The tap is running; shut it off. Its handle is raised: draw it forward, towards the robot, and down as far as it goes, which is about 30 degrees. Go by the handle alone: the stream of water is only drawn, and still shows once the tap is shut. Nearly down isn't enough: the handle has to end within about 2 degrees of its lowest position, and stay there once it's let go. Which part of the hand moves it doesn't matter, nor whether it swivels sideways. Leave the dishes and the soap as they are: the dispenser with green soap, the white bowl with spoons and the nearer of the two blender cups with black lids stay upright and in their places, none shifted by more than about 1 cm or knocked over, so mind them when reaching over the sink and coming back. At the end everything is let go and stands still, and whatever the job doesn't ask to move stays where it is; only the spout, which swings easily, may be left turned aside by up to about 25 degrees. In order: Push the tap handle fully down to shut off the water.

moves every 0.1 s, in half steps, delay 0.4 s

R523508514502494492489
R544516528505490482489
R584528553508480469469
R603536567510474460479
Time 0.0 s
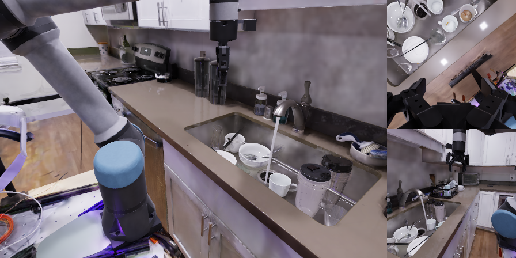C527 R520541409503600501491501400085

R619542578510468453460
R619542578512470452473
R620540580513470454460
R619538581511470455470
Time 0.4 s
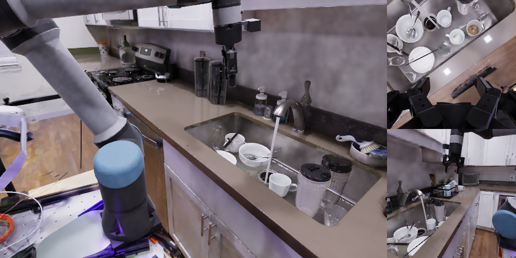C527 R530543415517598506500506400066

R617536582511470455470
R617534582511470455484
R618530583511470455491
R618526583511468455500
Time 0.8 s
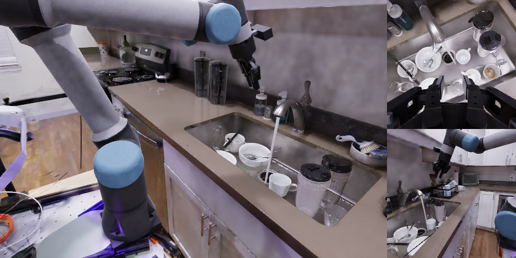C527 R553549429544588519521510403023

R606522577509472459500
R597516569509474463500
R571510552506482472499
R555508541506486480499
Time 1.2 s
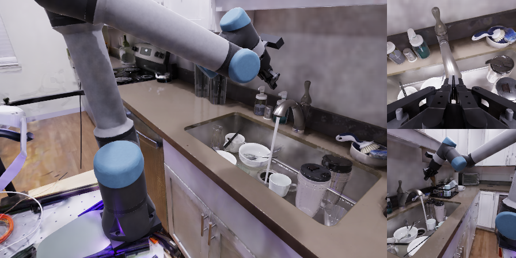C527 R575553444563570535541507409001

R526504519502494492499
R511506510
R500504500
hold
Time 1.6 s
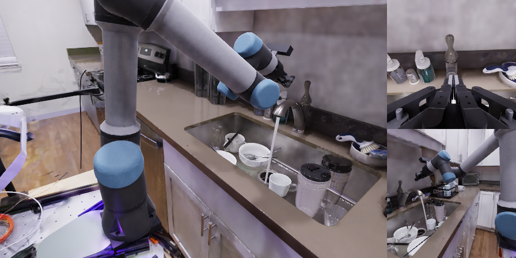C527 R591555455571552548555501417001

hold
R499504498
R499504498
hold
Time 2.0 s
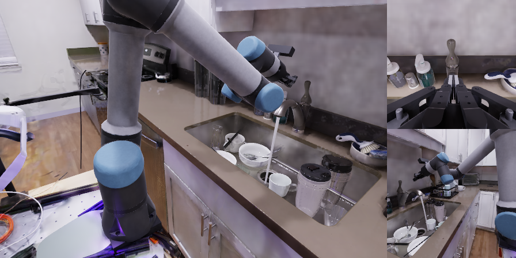C527 R593555457571550549557500418001

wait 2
R520496516
R541490533
R575484561
R595482574
R612482585
R615484586
R611492583
R607498581
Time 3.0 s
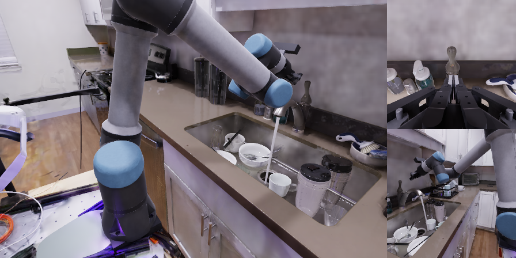C527 R602554464571550549557500418001

R578512559
R554518544
R517530515
R498534504
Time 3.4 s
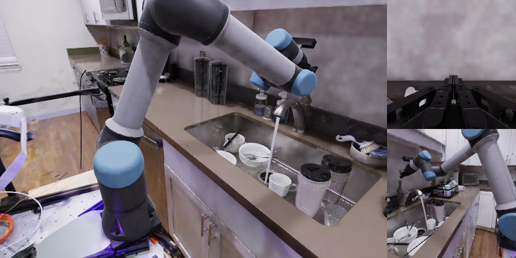C527 R623551478571550549557500418001

R471530485
R460524475
R453514468
R455512467
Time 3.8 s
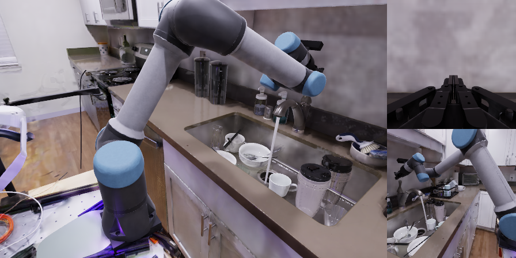C527 R631555485571550549557500418001

R460510471
R467506474
R475504480
R480504484
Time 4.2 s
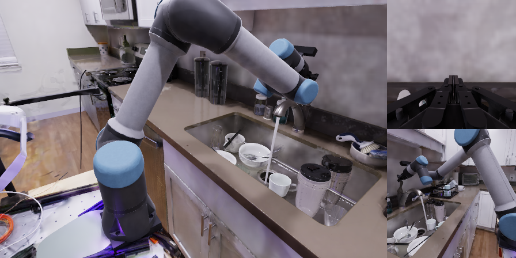C527 R625559481571550550557500418001

R489506490
R494508494
R499510498
R499514498
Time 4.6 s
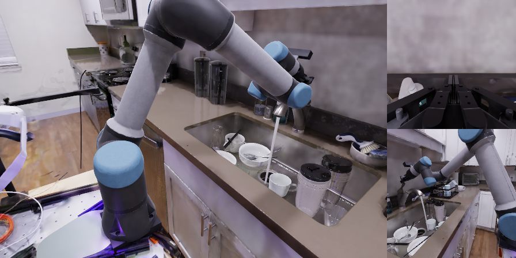C527 R619561476571551549557500418001

R502516499
R503518501
R503518501
R503522501
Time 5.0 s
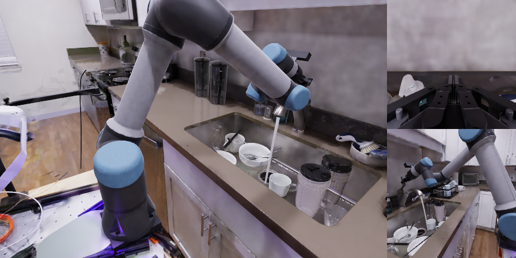C527 R618562476571550550557500418001

R503520501
R503520501
R501514502
R501508502
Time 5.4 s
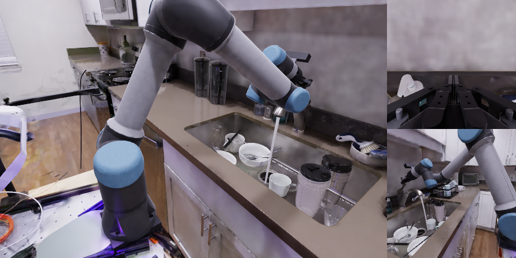C527 R618563476572549550557500418001

R500508500
R500508500
R500508500
R500508500
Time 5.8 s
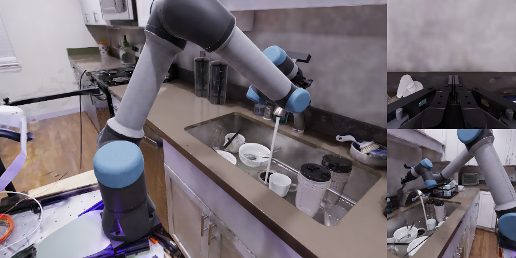C527 R619563476572549550557500418001

R498508501
R498508501
R500508500
R500506500
R497490499
R497474499
R484458489500500500520
R470450479499500498520
R440452458499500498540
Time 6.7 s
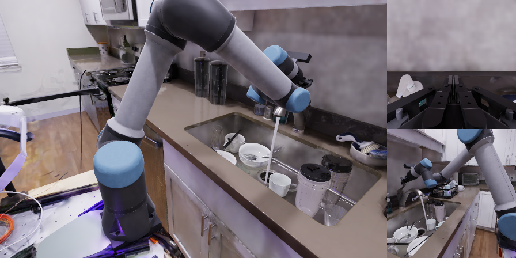C527 R619563476571550550557500418001

R418458443500500500540
R400468429502500499540
R395470425502500499540
R407476436501500497540
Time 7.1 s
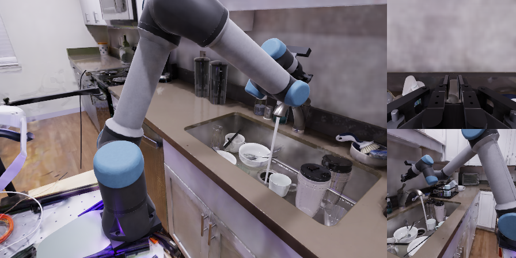C527 R615557474571550549557500418017

R422480445500500500533
R457488470500500500522
R481492486500500500510
R500496500
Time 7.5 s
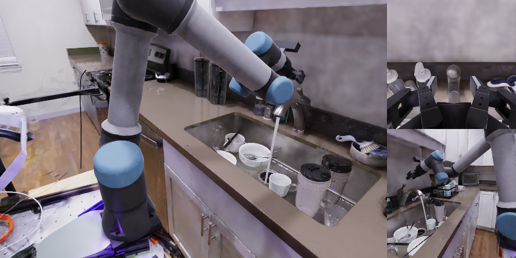C527 R598552462571550549557500418057

hold
hold
hold
hold
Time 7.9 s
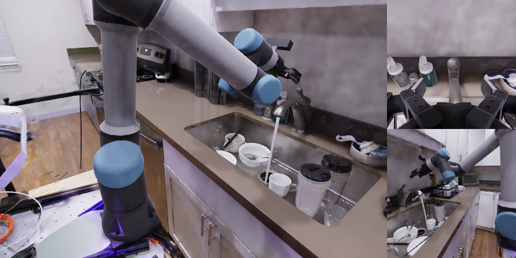C527 R590550456571551549557500418085

hold
hold
hold
hold
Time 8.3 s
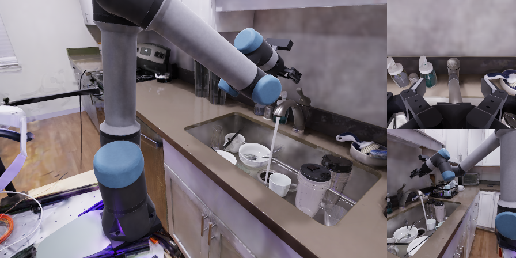C527 R590550456571550549557500418084

hold
hold
hold
hold
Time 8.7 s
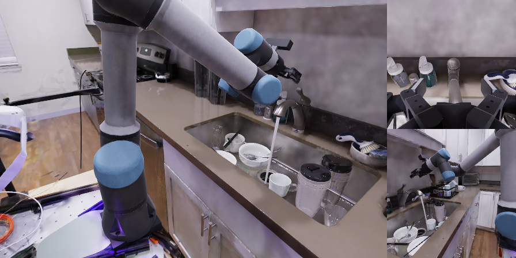C527 R591550456571550549557500418084

hold
hold
hold
hold
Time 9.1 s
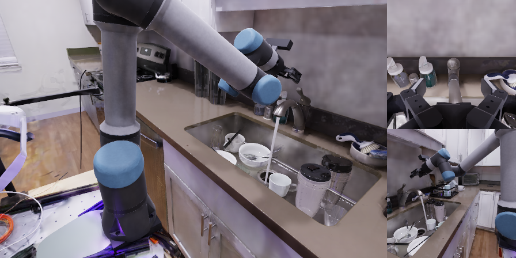C527 R591550456571550549557500418084

done
